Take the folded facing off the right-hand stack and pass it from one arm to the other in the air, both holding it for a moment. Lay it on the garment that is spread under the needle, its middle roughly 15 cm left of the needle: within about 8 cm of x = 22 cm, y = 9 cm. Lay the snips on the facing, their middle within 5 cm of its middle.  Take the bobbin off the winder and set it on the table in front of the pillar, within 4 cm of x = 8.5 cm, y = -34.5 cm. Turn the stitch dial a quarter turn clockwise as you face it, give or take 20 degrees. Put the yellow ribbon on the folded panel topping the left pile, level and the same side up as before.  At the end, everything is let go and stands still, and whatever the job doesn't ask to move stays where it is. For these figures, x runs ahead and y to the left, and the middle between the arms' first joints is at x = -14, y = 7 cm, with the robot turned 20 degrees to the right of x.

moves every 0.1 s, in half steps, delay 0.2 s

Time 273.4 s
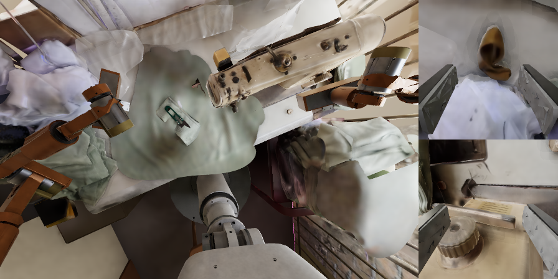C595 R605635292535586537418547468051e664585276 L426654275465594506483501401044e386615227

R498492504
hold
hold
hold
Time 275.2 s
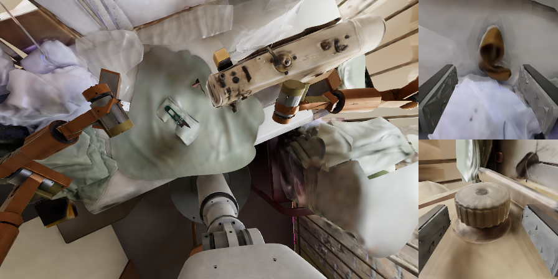C595 R607641300571549551454587480051e638595276 L426654275465594506483501401044e386615227

R500502500500500500493
R500500500500500500493
R498502499500498500493
R499500502495500511490
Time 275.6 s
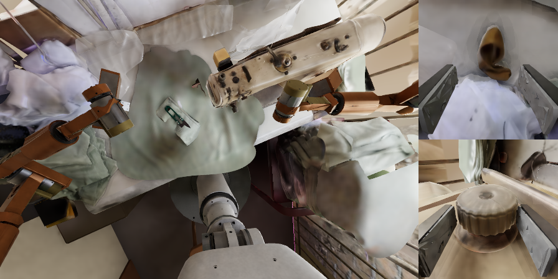C595 R608641300571548551455587480042e641598274 L426654275465594506483501401044e386615227

R499500502490500522490
R502500501486500529490e550520471
R502500501485500535490e558524463
R504502500484500537490
R502500501484500537490
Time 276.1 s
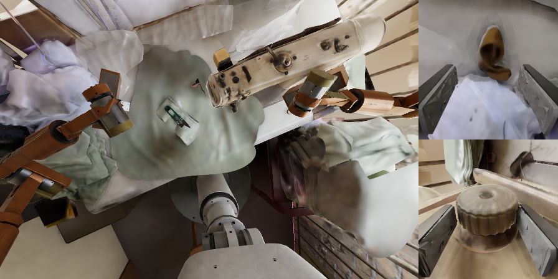C595 R608640300557569544436571472041e650599270 L426654275465594506483501401044e386615227

R503500499483500536490
R503500499483500536490
R504500502484500537490
R504502502484500537490
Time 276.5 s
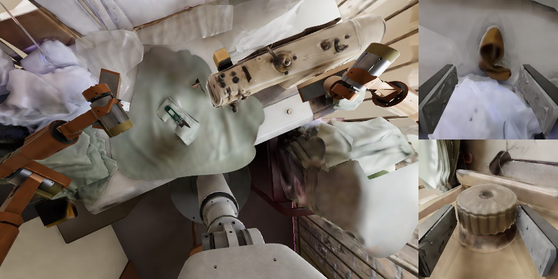C595 R609640301539585536421551466041e661599265 L426654275465594506483501401044e386615227

R504502502487500531490e560484478
R506502501488500525490e554480484
R504502502494500513514
R502502501498500504511
